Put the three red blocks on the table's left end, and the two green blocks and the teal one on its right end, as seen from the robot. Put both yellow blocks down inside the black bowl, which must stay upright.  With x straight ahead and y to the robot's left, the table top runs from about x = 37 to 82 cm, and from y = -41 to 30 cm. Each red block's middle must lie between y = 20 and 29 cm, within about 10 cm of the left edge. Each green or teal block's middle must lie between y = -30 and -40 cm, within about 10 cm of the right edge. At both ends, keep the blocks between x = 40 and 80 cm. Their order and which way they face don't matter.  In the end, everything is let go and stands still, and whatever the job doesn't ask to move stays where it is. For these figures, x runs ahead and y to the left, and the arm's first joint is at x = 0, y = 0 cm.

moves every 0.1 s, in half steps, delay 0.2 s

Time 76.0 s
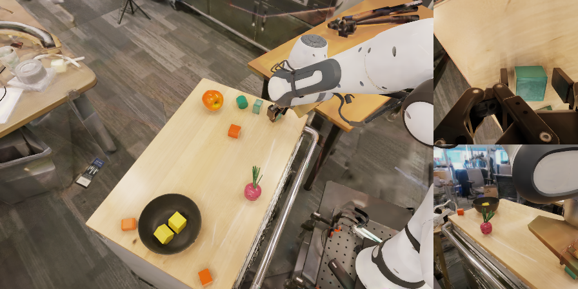C554 R552700429491599511424500435054e592572329

hold
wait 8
R501476496
R502454494
R487432482499492498500
R472416467495486496500
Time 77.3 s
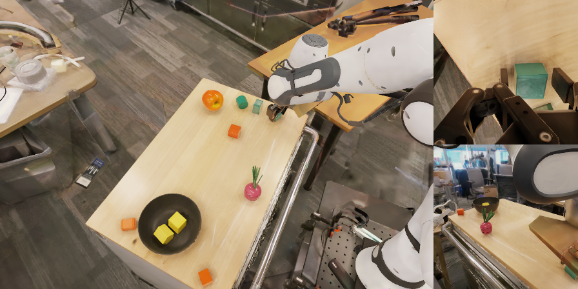C554 R551700430490599511424500435054e592572329

R431418443492472493500
R398424429489462488500
R371442419488454484500
R359456419489450480500
R370474431490450478500
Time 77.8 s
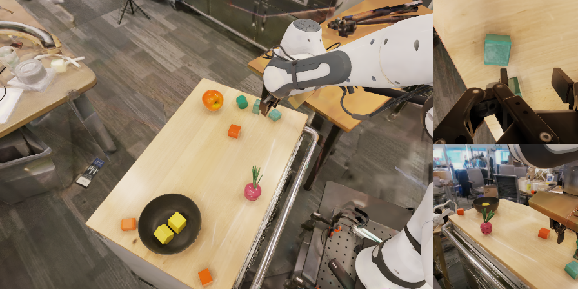C554 R539688425489599508435499424054e595570326

R386486446492452477500
R422502469495462480500
R449510483497472480500
R481510494498484485500
R502504501500490487500
